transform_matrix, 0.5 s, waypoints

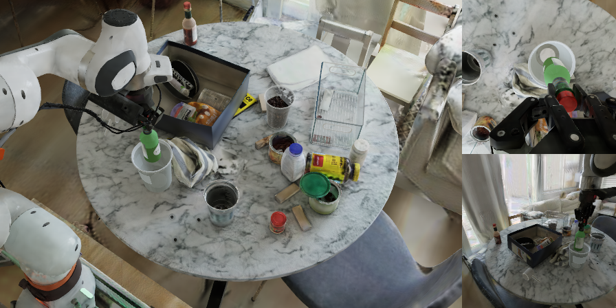R 395 21 278, 1 0 -100, 2 100 0, 28. Camera -144 -608 1266, 48 32 -82, 56 -83 0
matrix: -1.000 0.018 0.006 0.395 0.018 1.000 0.002 0.021 -0.006 0.002 -1.000 0.278; gripper: 0.028

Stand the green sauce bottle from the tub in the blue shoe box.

matrix: -1.000 0.023 0.002 0.486 0.023 1.000 0.000 0.093 -0.002 0.000 -1.000 0.331; gripper: 0.000
